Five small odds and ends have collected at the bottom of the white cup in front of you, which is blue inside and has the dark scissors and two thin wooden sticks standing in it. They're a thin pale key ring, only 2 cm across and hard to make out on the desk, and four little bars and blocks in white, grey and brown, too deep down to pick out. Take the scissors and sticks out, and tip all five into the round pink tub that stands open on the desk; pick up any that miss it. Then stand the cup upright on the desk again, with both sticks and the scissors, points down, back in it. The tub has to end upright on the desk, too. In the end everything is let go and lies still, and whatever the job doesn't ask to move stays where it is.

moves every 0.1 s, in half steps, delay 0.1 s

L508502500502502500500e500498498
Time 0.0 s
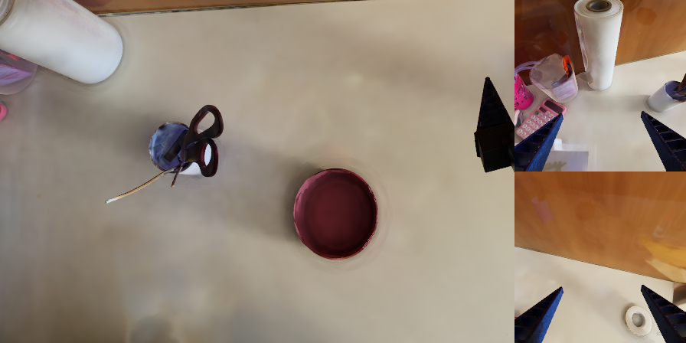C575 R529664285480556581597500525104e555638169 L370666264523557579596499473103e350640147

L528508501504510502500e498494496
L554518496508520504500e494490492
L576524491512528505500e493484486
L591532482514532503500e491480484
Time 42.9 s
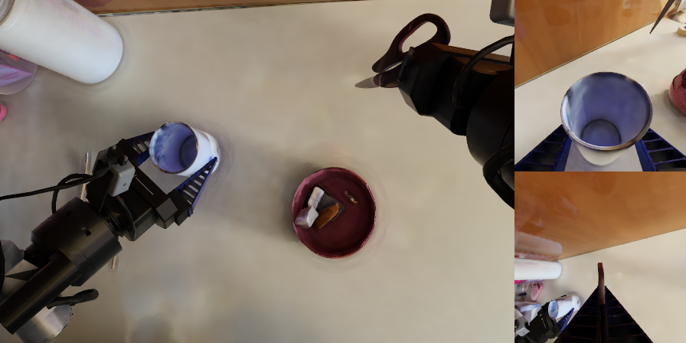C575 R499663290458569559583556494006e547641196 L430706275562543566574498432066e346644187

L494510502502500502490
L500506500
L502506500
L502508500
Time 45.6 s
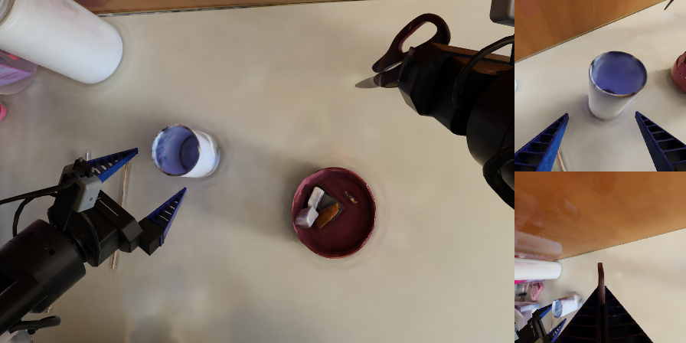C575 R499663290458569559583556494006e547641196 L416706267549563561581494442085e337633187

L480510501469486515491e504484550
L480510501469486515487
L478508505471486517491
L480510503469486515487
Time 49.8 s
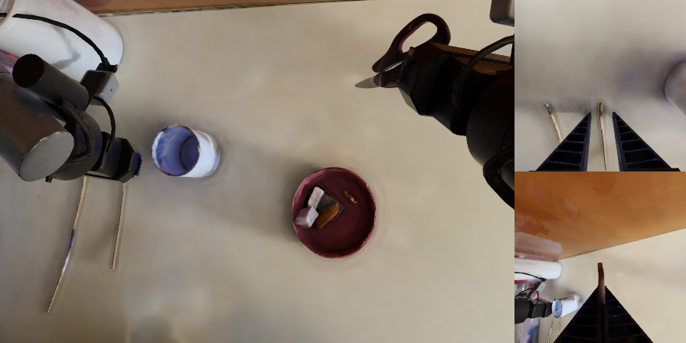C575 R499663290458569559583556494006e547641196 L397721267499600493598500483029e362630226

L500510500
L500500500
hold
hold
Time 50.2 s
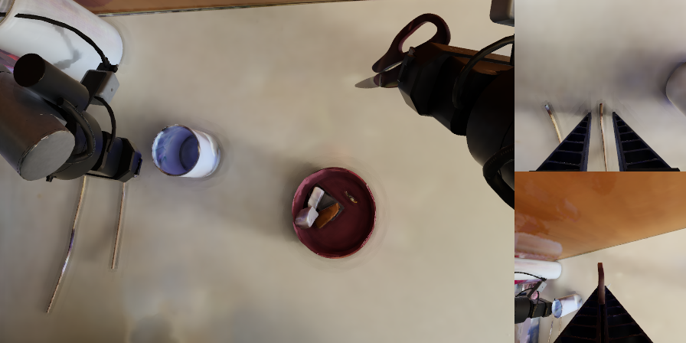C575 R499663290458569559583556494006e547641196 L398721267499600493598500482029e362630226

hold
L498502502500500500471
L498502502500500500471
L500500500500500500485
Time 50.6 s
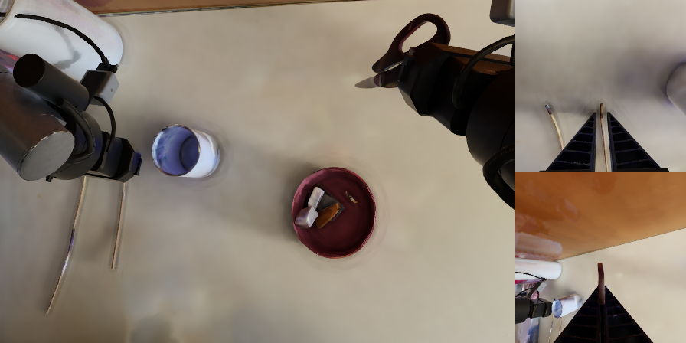C575 R499663290458569559583556494006e547641196 L397721267498600493598501483002e362630226

hold
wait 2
L502494498
L502484498
L498464500
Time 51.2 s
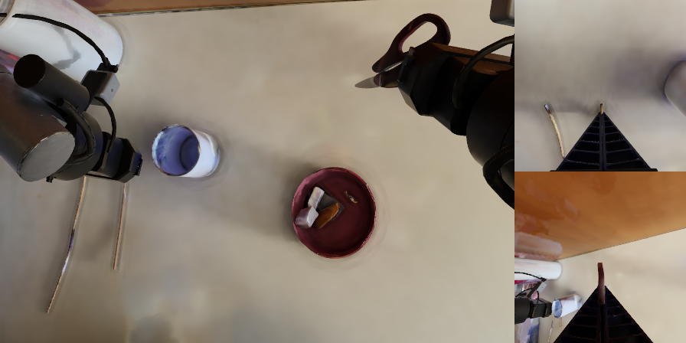C575 R499663290458569559583556494006e547641196 L398720266499600493598500482002e361630226

L498450504
L500466508
L500488506
L498496502
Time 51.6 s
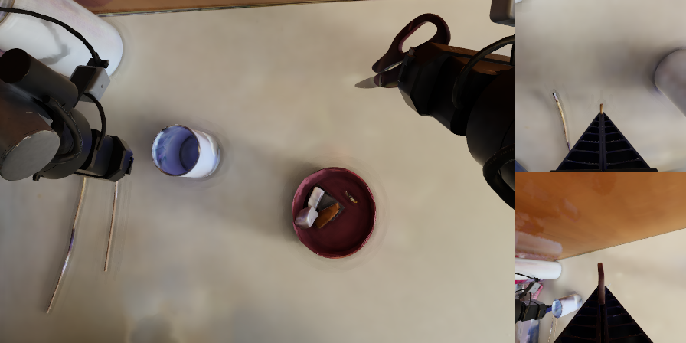C575 R499663290458569559583556494006e547641196 L397714267499600493598500482002e360628226

L498496502
L498496502
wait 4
L506488504504502496498
L514478509510504494498
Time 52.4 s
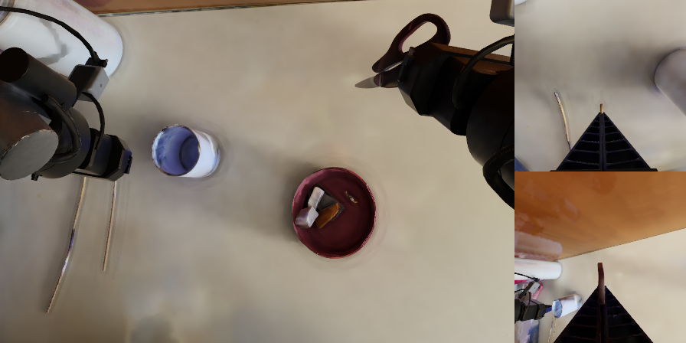C575 R499663290458569559583556494006e547641196 L398713267499600494598500482002e358627226

L525460515521506489498
L535444520527510483498
L537436522529512481498
L537434522531514481498
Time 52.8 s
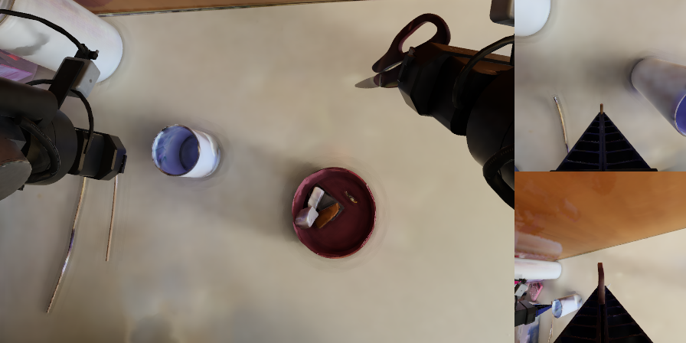C575 R499663290458569559583556494006e547641196 L404702271510599511597493475002e351624222

L535434518531514481498
L533436514531512479498
L532438511531512479498
L530438509531512481498
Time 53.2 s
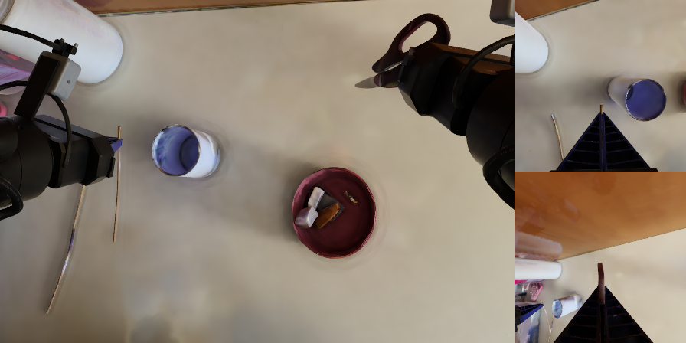C575 R499663290458569559583556494006e547641196 L410690275523593529593487465002e343620217

L530438507529512481498
L528440505529512481498
L522442503531512481498e470496453
L522444499531512481498e470498449
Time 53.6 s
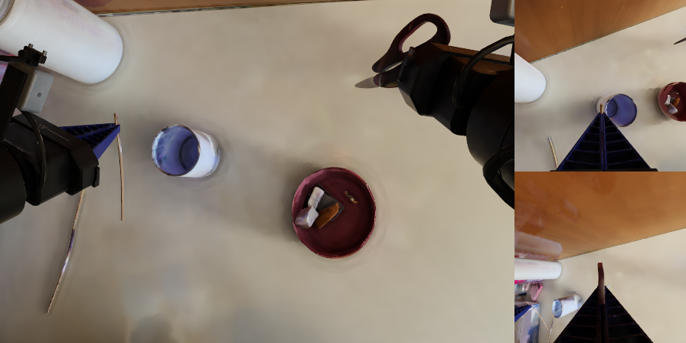C575 R499663290458569559583556494006e547641196 L416675277541578548586484452002e336616207

L520446499529510481498
L518446499529512481498
L514450497529512481498
L512454495529512481498
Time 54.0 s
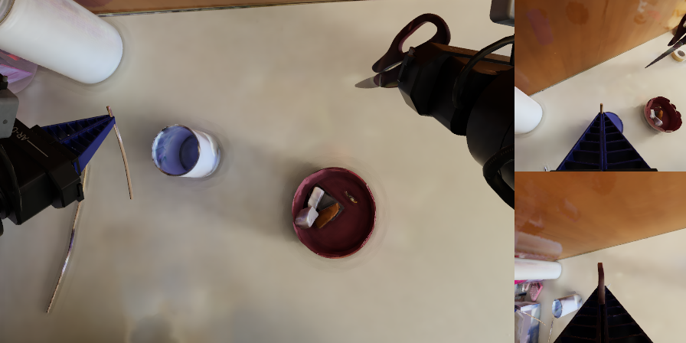C575 R499663290458569559583556494006e547641196 L420663278555558559580484442002e331615197

L514460495529512481498
L514462499529510481498
L520482509529510483498
L527502519527508483498
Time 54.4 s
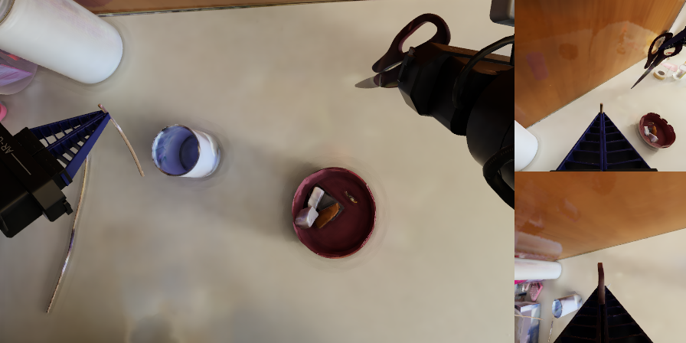C575 R499663290458569559583556494006e547641196 L424655278566539564573488432002e329617190

L519542519515502485498
L509566516505496488498
L502552508498496494498
L498550502496494496498
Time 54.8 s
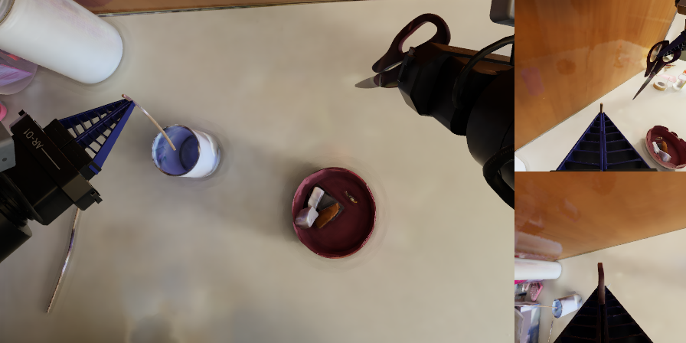C575 R499663290458569559583556494006e547641196 L427663281570526567571488431002e334629187

L496562502494490496498
L494572500490490494498
L496540500496494496498
L494534500496494498498
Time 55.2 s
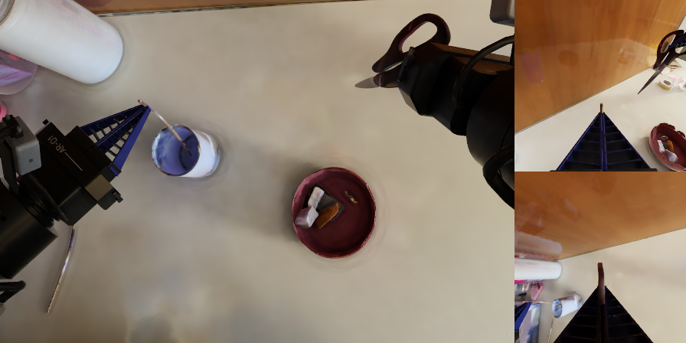C575 R499663290458569559583556494006e547641196 L427674282567526570574483435002e338636184

L494536502494492496498
L492538502494492498498
L496530500496494498498
L496524500496494498498
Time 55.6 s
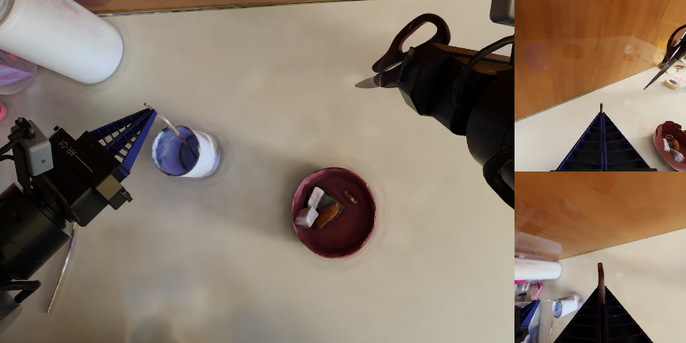C575 R499663290458569559583556494006e547641196 L426680282564527572577480439002e341639182

L496520500496496498498
L498512500
L498510500498498498498
L500510500498496498498
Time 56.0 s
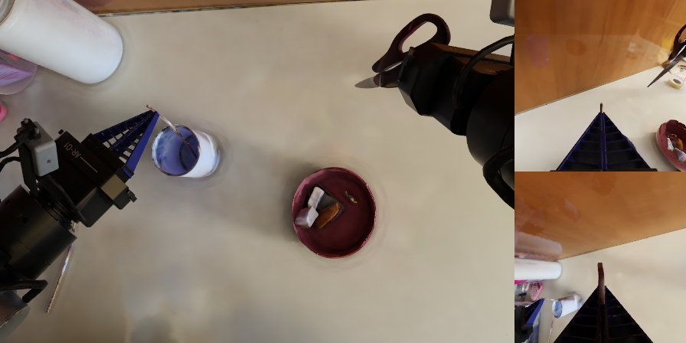C575 R499663290458569559583556494006e547641196 L425683282563527573578478441002e342641181

L498512500496496498498
L496512500496496498498
L496512500
L498512500498496498498
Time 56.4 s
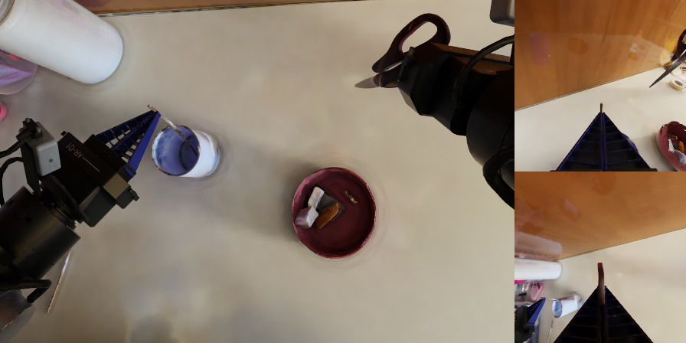C575 R499663290458569559583556494006e547641196 L425685282561528574579476444002e344643180

L498508500e508510490
L498506500
L498504500
hold
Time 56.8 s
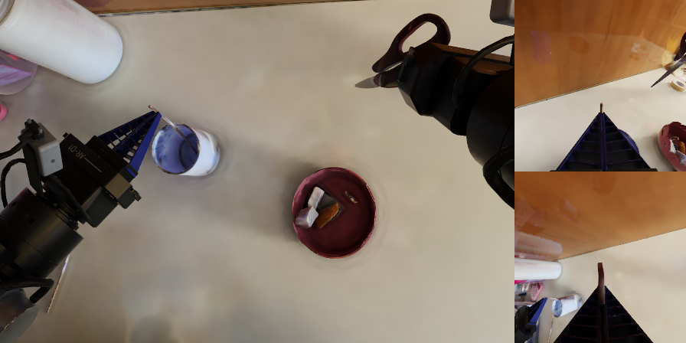C575 R499663290458569559583556494006e547641196 L424685282561528575580475445002e345644179

hold
hold
L500502500500500500526
L500502500500500500526
L500500498500500500518
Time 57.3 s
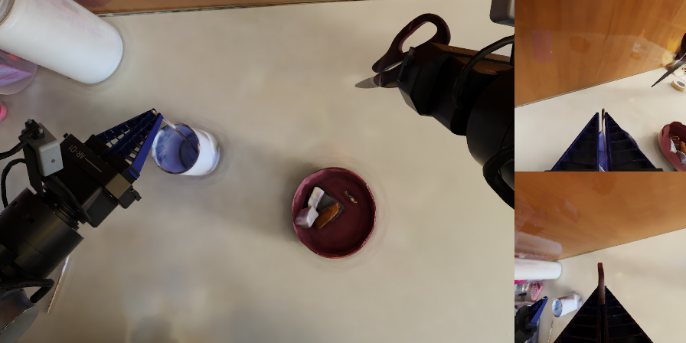C575 R499663290458569559583556494006e547641196 L424686282560528575580475445024e345644179

hold
hold
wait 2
L490496490
L481492479
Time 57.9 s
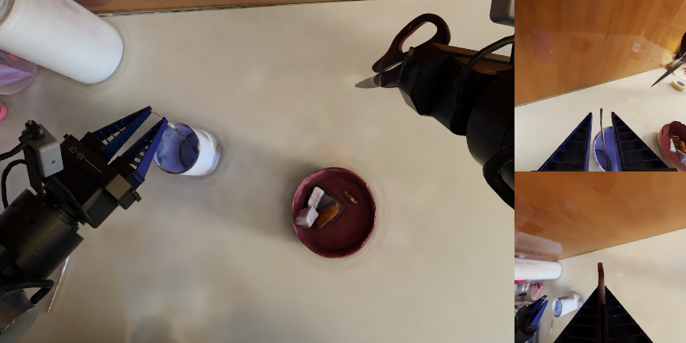C575 R499663290458569559583556494006e547641196 L424685281561528575580475445027e344643177

L465498468492498506500
L458502462486498509500
L457512470477496513500
L461524480471496517500
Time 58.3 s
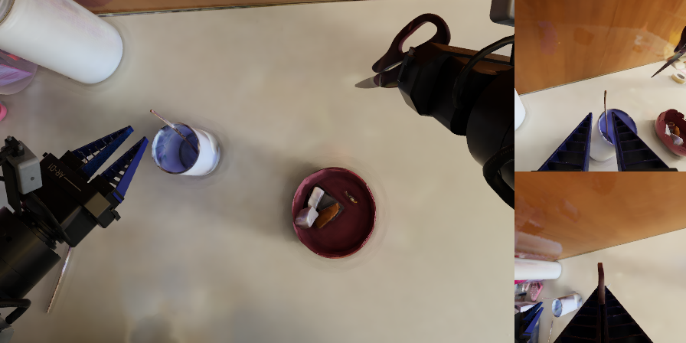C575 R499663290458569559583556494006e547641196 L416687275557540572582475449027e339638174

L463526486469496519500
L462526488469496521500
L464526488471496521500
L464526488471496519500
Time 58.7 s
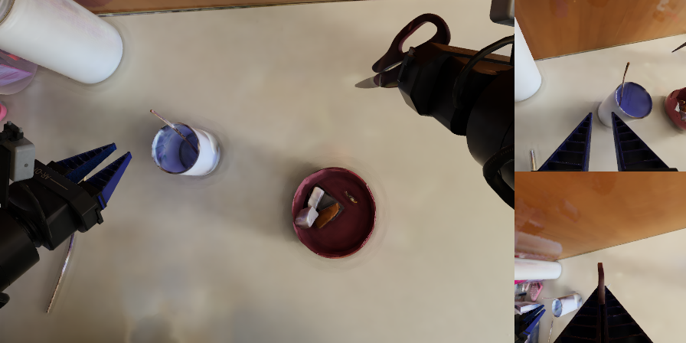C575 R499663290458569559583556494006e547641196 L408693272547563562588476458027e336633179

L464528488469496519500
L460530490469496521500
L460530490469494521500
L460530488469494521500e510498548
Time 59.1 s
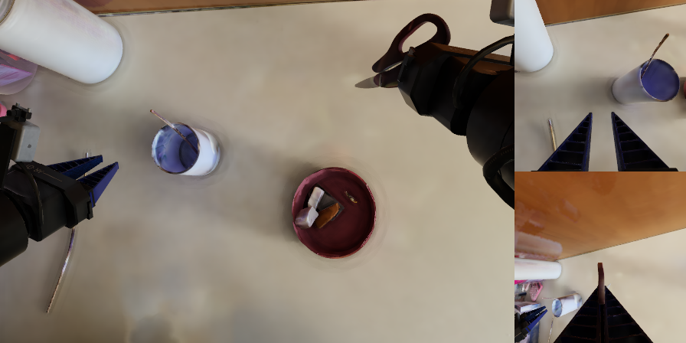C575 R499663290458569559583556494006e547641196 L400700268535582546592480466027e335630189

L460528488469496521500
L462530490469496519500
L462530490469494521500
L462530488469494521500
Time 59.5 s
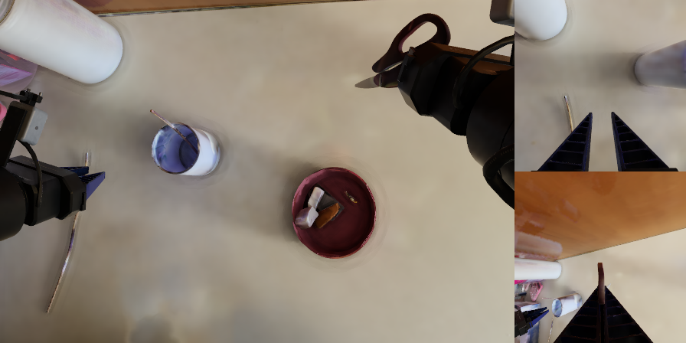C575 R499663290458569559583556494006e547641196 L392706265520594526596487474027e338630199

L464528490469496519500
L466524490473496517500
L476518495481496511500
L480516495484496509500
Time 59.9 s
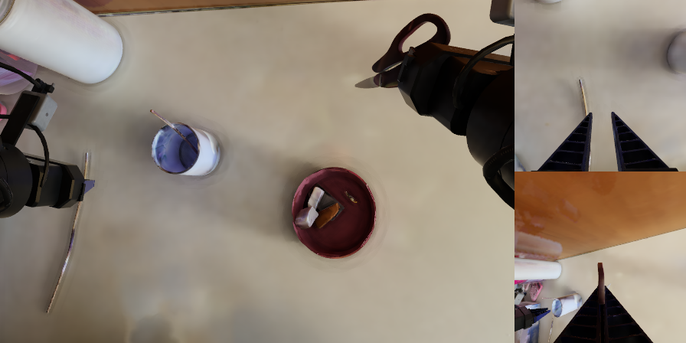C575 R499663290458569559583556494006e547641196 L386711263509599509597494478027e343630208

L480514493486496509500
L484510495488498507500
L488508495490498506500
L492508496492498506500
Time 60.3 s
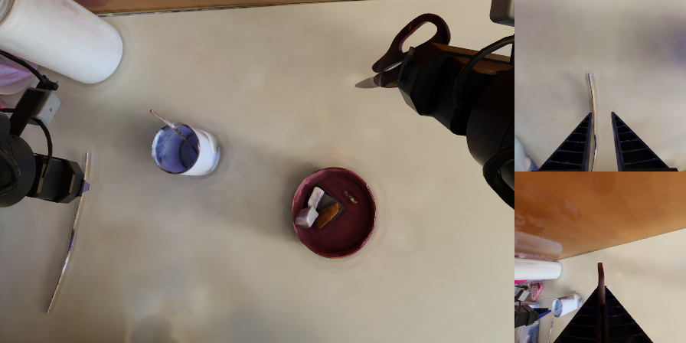C575 R499663290458569559583556494006e547641196 L382714262503600500598497480027e347631212

L492506496494500504500
L492506498494500504500
L492506498494498504500
L494506496494498504500
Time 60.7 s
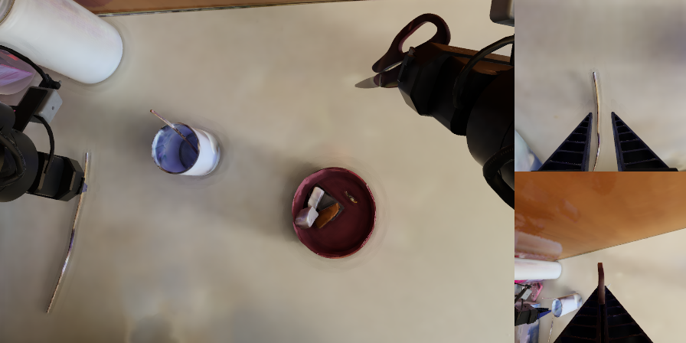C575 R499663290458569559583556494006e547641196 L381715262500600496598499480027e349631214

L492504496494498504500
L496502498
hold
hold
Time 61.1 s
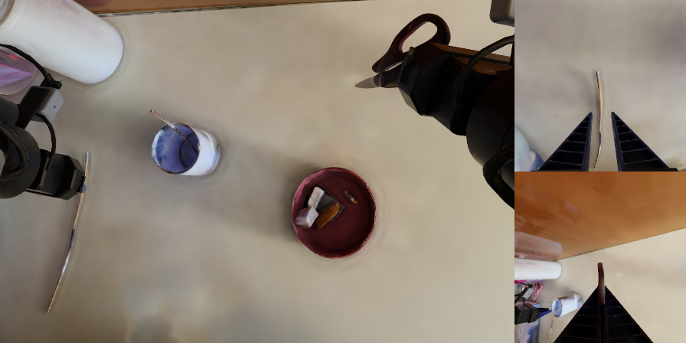C575 R499663290458569559583556494006e547641196 L380715261499600493598500481027e350631215

hold
L500504498
L498508498
L498510498
L498510498500502500500
L498510498
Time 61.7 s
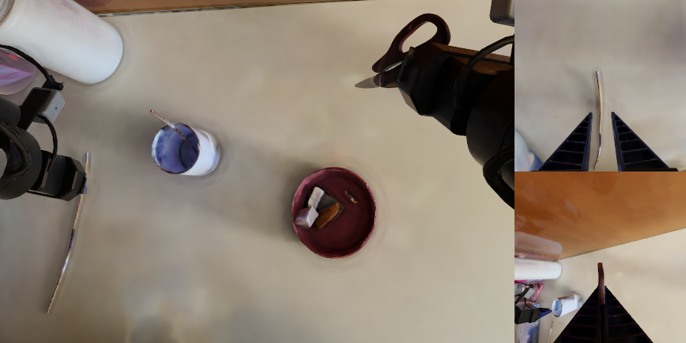C575 R499663290458569559583556494006e547641196 L380717261499600493598500481027e350632215

L498510500
L496512500
L498512498
L498512498
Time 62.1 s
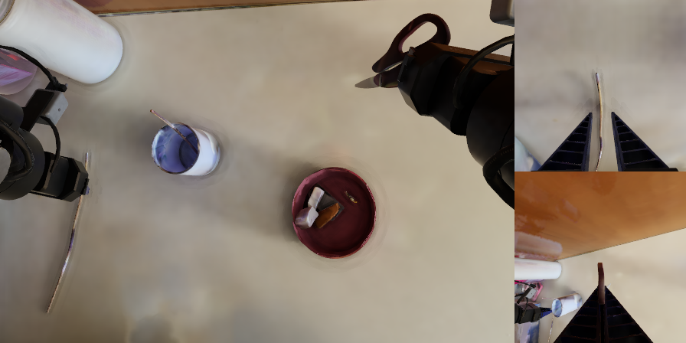C575 R499663290458569559583556494006e547641196 L380719261499600493598500480027e350632215

L498510498
L498508500
L498510500
L500510500
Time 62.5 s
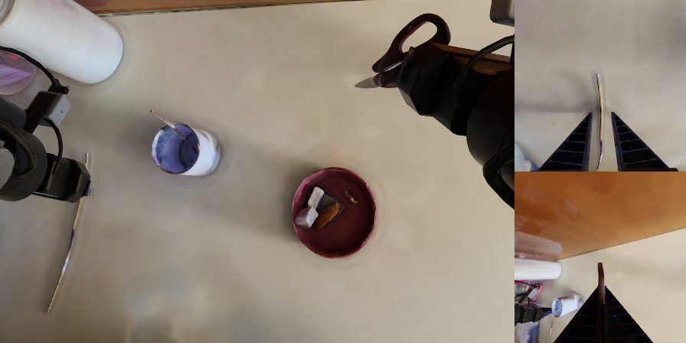C575 R499663290458569559583556494006e547641196 L380720261499600493598500480027e351633215

L498510500
L498508500
L500500500
hold
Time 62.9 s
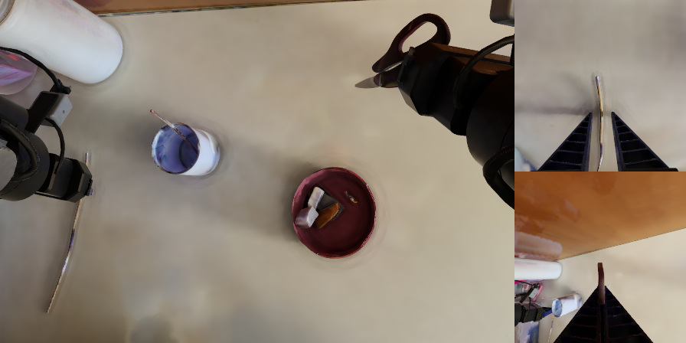C575 R499663290458569559583556494006e547641196 L380721261499600493598500480027e351633215

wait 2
L500500500500500500473
L500500500500500500473
L500500500500500500486
hold
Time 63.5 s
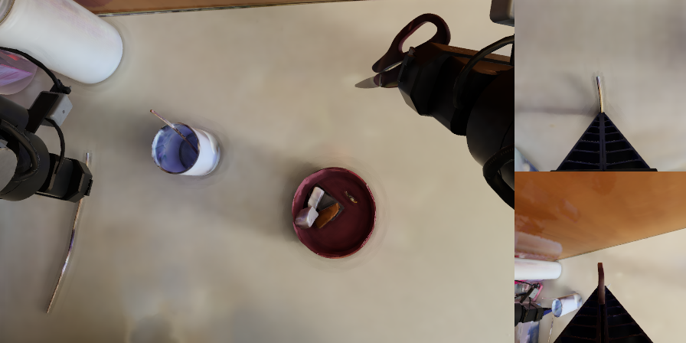C575 R499663290458569559583556494006e547641196 L380721261499600493598500480002e351633215

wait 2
L500492500
L500484500
L498466502
L498452502
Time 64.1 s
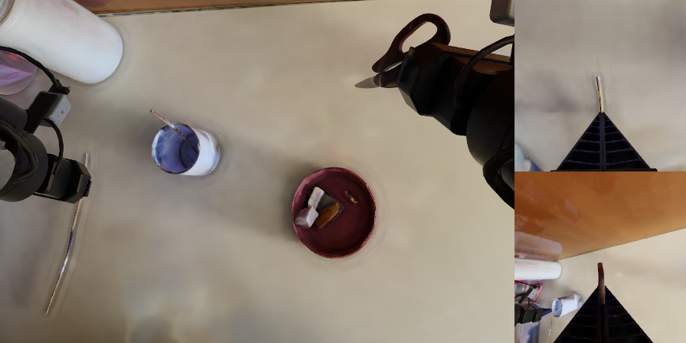C575 R499663290458569559583556494006e547641196 L380718260499600492598500480002e350632215

L500466506
L502488504
hold
hold
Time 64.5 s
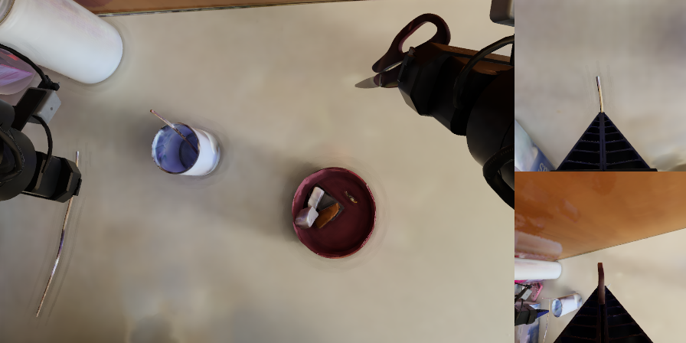C575 R499663290458569559583556494006e547641196 L380714260499600493598500480002e348630214

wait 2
L510484508504502496499
L519472515510504492499
L539448528521506485499
L554430534525508479499
L562418541529508477499
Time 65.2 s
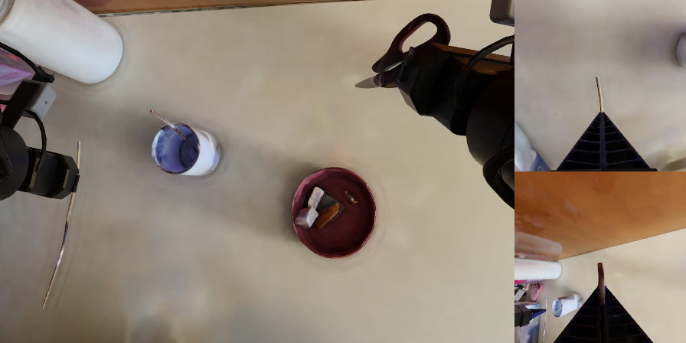C575 R499663290458569559583556494006e547641196 L386706265507600502597494477002e346628213

L562418539529508477499
L559418533529510479499
L555418531531510479499
L553420526531510477499
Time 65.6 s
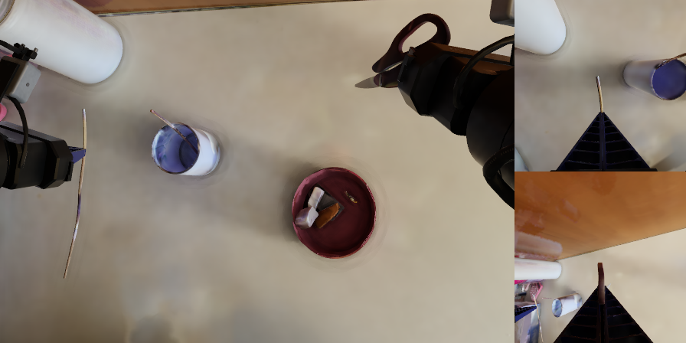C575 R499663290458569559583556494006e547641196 L400686273525594525593484467002e341625209

L551422522529508477499
L547424520529508477499
L545426518529510477499
L539430516529510477499
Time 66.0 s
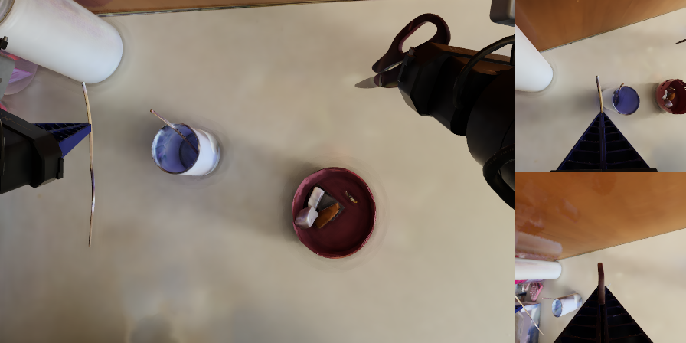C575 R499663290458569559583556494006e547641196 L410670278542581542587477457002e337624204

L537430514529508477499
L536434512529508479499
L536436510529508479499
L532440507529508477499
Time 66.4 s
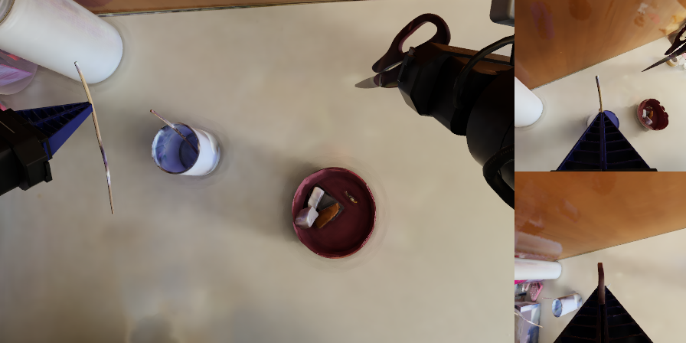C575 R499663290458569559583556494006e547641196 L418656281557562554580474446002e335626198

L530444507529508477499
L528450505529508477499
L530452505529508477499
L530476509527508477499
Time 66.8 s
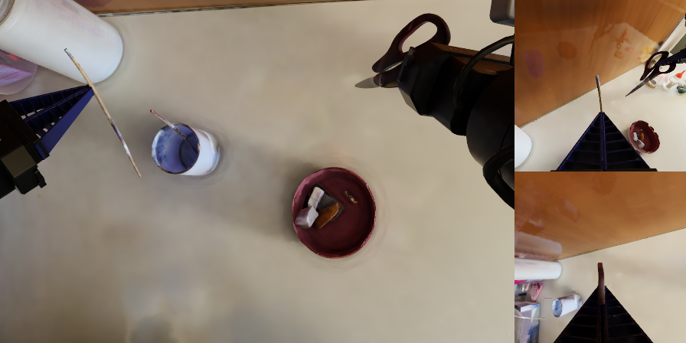C575 R499663290458569559583556494006e547641196 L425645282569539561572475435002e336631191

L531494513525508477499
L517538513513498483499
L508566510505492488499
L504552504500496494499
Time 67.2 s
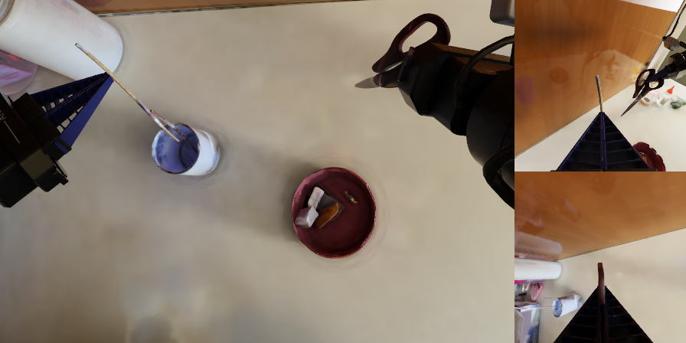C575 R499663290458569559583556494006e547641196 L429649284573521564568475431002e340638186

L496548502496494496499
L492560504496490496499
L492572502494490496499
L494540502496494498499
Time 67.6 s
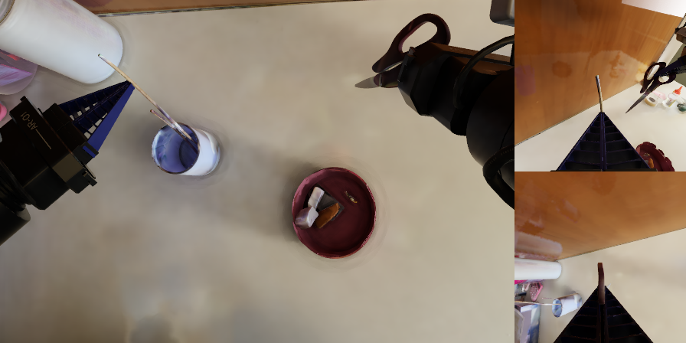C575 R499663290458569559583556494006e547641196 L429659285571521567570472434002e343642182

L494532502494494498499
L492534502496492496499
L492538500496492496499
L494532500496494498499e517518485
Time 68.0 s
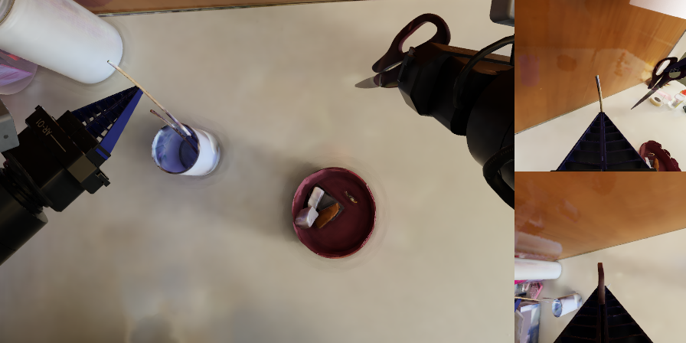C575 R499663290458569559583556494006e547641196 L427667285568521570573468439002e346645179

L494524502496494498499e517516487
L494520502496494498499
L496510502
L496508502
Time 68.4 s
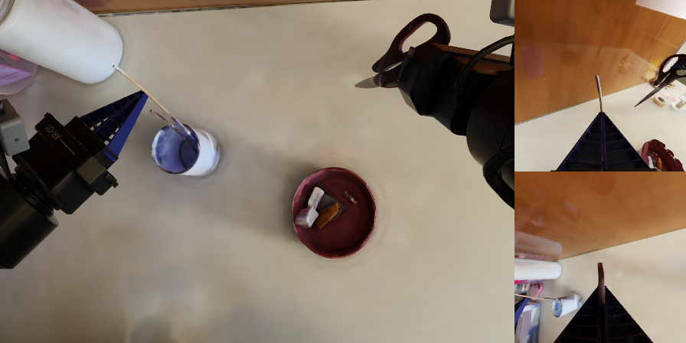C575 R499663290458569559583556494006e547641196 L427671285566522572574466442002e348647177

L494510502498496498499
L494512502
L496510502498496498499
L496512502
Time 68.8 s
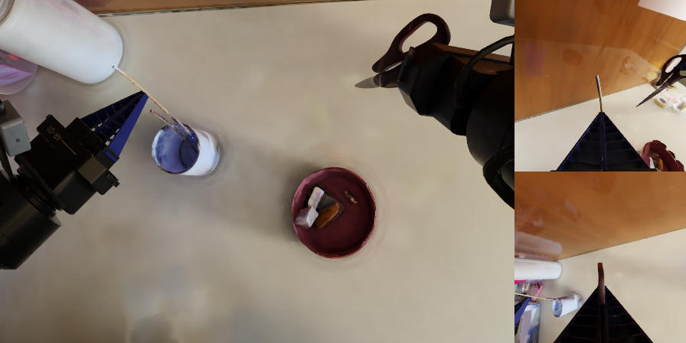C575 R499663290458569559583556494006e547641196 L426672285565522573575465444002e349648177

L496512502498496498499
L496508500
hold
hold
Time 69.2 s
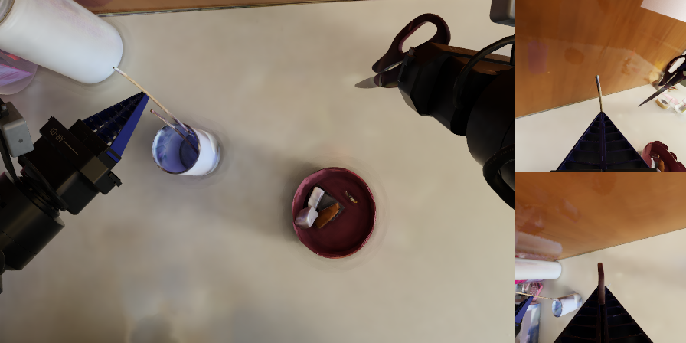C575 R499663290458569559583556494006e547641196 L425674286564522574575464445002e350648176

hold
hold
L500500502500500500527
L500500502500500500527
L500500500500500500518
